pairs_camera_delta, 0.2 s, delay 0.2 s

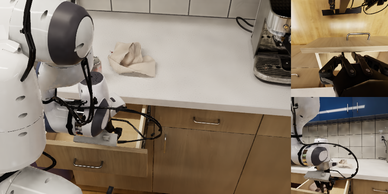R -146 165 1155, 2 64 77, -99 -8 8, 34. Camera 1062, 0 -71 -70

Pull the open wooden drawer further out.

position x=-4 y=+22 z=-26 rotation rx=-3.2 ry=-0.4 rz=+0.5 grip=+1
